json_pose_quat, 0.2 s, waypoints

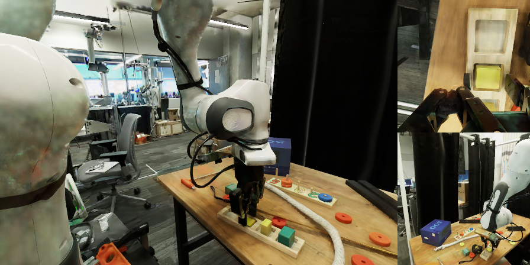R 425 -35 29, -1 1 -100, 100 9 -1, 43. Camera 34 -300 355, 64 74 -21, 75 -66 -3
{"arm": {"position": [0.425, -0.035, 0.029], "rotation": [0.007, -0.675, -0.738, 0.001], "gripper": 0.043}}

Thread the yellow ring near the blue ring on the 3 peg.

{"arm": {"position": [0.428, -0.036, 0.030], "rotation": [0.003, -0.675, -0.738, -0.001], "gripper": 0.042}}
